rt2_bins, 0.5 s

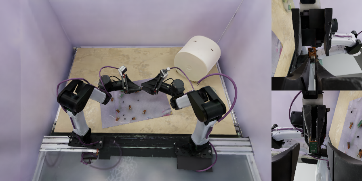R 304 -9 173, 34 94 5, 14 0 -99, 53. L 290 17 171, 23 -97 4, -15 1 99, 7. Camera -139 -23 915, 48 7 -87, 8 -100 -3

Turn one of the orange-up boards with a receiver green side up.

0 129 127 128 128 127 126 98 128 128 127 128 129 128 255
